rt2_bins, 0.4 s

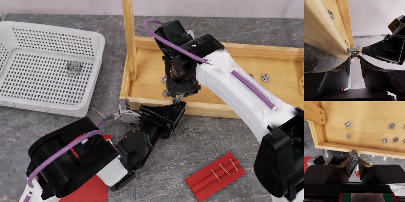R 397 -61 114, 40 2 -92, 10 -99 2, 24. L 368 -63 75, 90 -44 -2, 1 -2 100, 31. Camera -23 -3 841, 47 2 -88, 3 -100 0

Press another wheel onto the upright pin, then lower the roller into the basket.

0 128 128 121 128 128 128 255 128 128 128 128 128 128 255
